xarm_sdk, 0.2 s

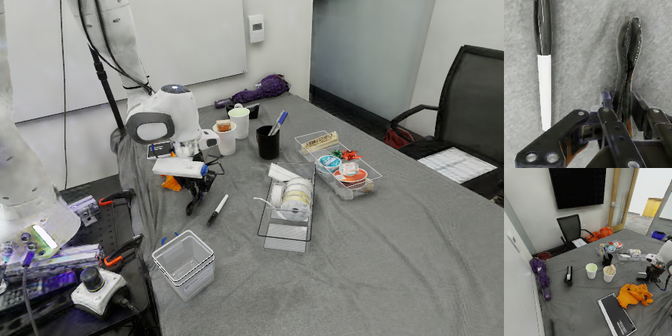R 390 -2 23, 0 0 -100, -74 67 -1, 21. Camera 257 -740 610, 33 76 -56, 90 -44 -7
arm.set_servo_cartesian([389.9, -2.4, 22.9, -179.7, -0.1, -132.3])
arm.set_gripper_position(208)

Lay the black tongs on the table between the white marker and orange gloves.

arm.set_servo_cartesian([395.5, -3.6, 17.0, -180.1, 0.0, -132.0])
arm.set_gripper_position(5)
